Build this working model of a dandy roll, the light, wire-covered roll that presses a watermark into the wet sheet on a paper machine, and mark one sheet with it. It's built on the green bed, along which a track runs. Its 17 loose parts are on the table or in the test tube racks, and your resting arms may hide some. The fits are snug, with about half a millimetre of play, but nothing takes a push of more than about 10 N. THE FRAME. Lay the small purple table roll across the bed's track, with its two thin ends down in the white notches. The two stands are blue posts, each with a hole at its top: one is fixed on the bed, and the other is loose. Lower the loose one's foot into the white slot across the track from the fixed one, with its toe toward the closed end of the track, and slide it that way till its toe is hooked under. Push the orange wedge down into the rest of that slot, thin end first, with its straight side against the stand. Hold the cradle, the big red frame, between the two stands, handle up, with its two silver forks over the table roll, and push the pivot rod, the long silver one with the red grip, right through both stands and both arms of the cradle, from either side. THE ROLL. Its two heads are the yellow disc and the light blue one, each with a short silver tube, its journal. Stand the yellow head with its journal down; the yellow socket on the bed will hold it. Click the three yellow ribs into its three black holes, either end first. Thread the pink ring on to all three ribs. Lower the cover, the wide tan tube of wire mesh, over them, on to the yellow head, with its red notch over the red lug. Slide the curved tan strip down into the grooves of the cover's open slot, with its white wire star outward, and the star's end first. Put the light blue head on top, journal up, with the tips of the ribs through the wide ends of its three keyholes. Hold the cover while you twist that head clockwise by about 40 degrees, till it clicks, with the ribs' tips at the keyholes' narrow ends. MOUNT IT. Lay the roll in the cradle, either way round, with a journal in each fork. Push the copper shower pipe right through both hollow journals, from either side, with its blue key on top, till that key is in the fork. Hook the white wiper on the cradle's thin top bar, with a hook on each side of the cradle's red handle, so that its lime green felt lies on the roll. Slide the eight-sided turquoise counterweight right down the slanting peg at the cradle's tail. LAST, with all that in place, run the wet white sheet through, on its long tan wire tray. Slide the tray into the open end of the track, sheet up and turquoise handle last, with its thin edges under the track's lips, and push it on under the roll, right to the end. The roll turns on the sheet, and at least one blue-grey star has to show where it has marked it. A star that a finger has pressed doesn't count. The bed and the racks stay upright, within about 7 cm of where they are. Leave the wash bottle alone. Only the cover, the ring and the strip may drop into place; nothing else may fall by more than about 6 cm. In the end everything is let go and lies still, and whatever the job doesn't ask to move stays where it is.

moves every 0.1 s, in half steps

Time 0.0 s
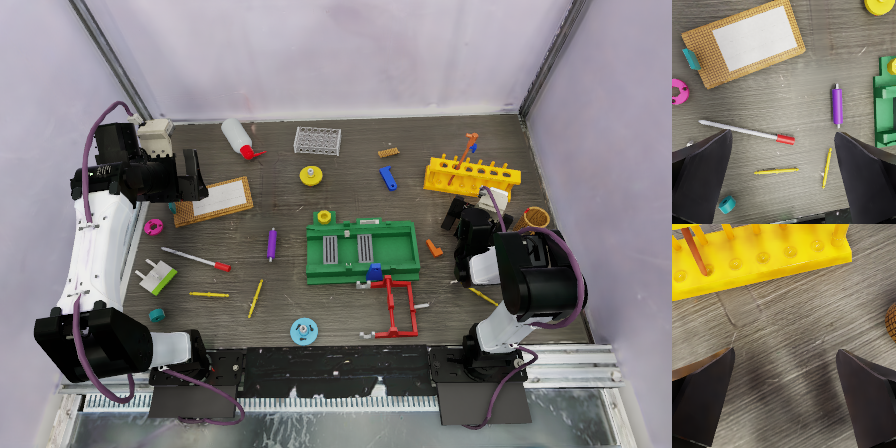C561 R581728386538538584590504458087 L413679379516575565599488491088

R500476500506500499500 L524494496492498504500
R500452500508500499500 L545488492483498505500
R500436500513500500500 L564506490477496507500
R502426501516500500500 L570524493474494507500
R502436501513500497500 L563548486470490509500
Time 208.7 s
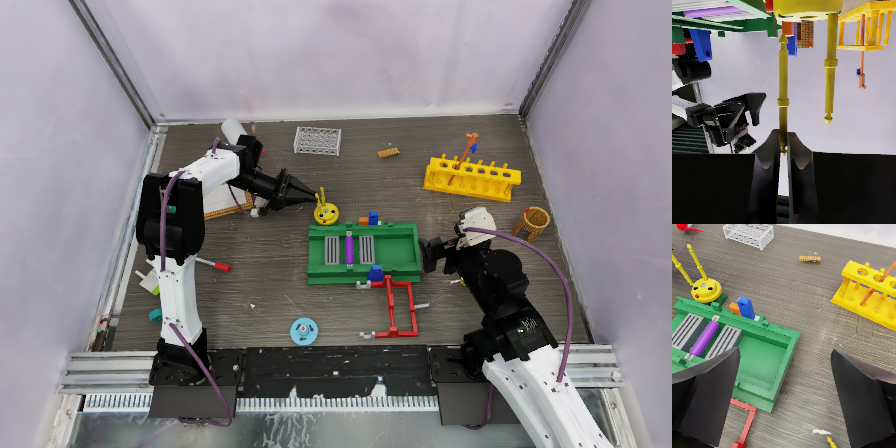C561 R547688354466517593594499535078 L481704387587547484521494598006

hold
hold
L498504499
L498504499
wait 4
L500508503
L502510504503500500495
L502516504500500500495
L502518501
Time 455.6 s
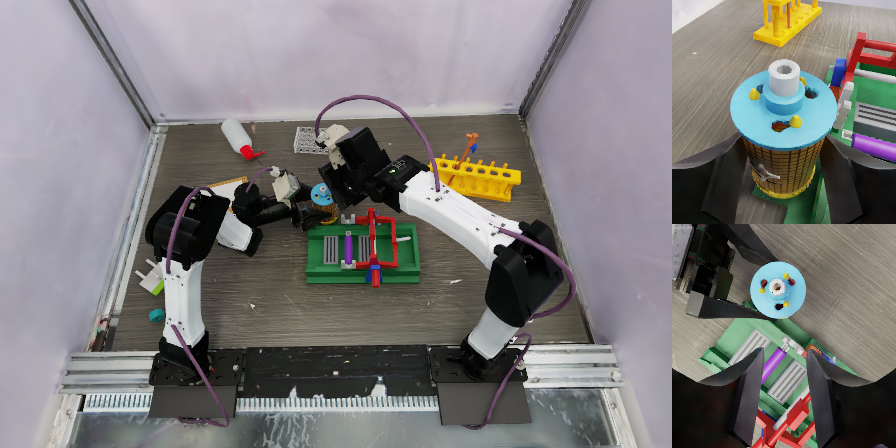C561 R496688382456569557578499562036 L488716393595500532532500405060

R564478478526516513500 L500468500505500497490
R584496463526518513500 L500452500509500495490
R565492473521514509500 L500454500509500495490
R563484479524516512500 L500434497504500498490
R563488479526516513500 L502416494498498499490
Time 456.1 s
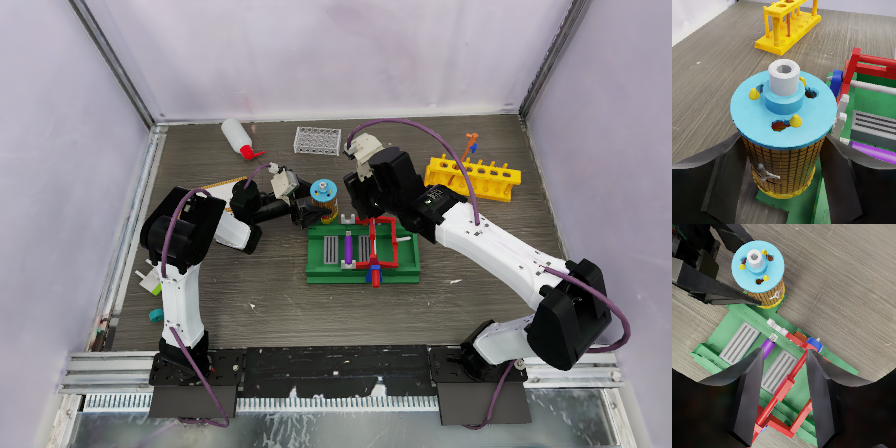C561 R508685375454558568582498557036 L488710393595499532532502405060

R580508465524518512500 L502398491493498499490
R567504472518516509500 L503422493493498499490
R566494476522516510500 L509448489479498504490
R567498477522516510500 L511476483464496507490
R583518464522518510500 L515484476452496508490
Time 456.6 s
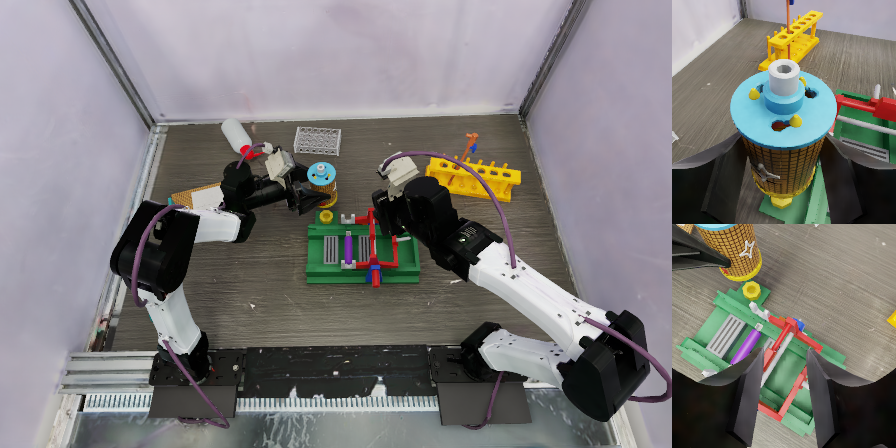C561 R520686368456545577586498551036 L488694393594500534534498406060

R567512472517514508500 L514482480462498505490
R565506473519514508500 L514480480466498504490
R565510473519514508500 L514492480462496505490
R580528462519516508500 L515496476457496506490
R564524469515512504500 L515496479465498505490
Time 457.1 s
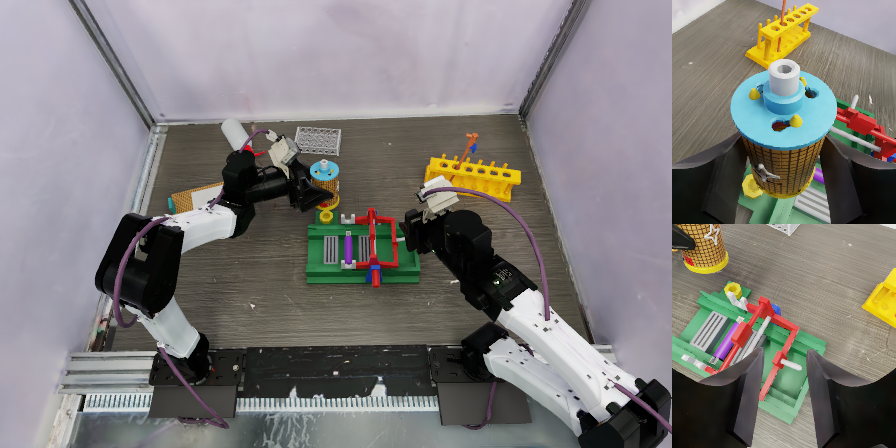C561 R533685361460530586591499542036 L489690390593510535537481409060

R561518469516512505500 L515490479468498505490
R562526468515510504500 L513494477465498505490
R575546458513512503500 L515496471461498504490
R556542466508508499500 L515494476469498503490
R525536479 L515494471463498504490
